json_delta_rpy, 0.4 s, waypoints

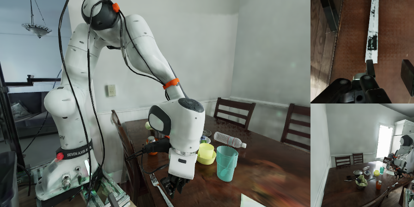R 197 -382 73, 3 17 -99, 97 -25 -1, 35. Camera -115 -600 485, 70 69 -21, 70 -72 -3

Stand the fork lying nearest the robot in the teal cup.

{"arm": {"position": {"x": -8.9, "y": -2.5, "z": -19.0}, "rotation": {"roll": 4.7, "pitch": -2.0, "yaw": -2.6}, "grip": 0.38}}
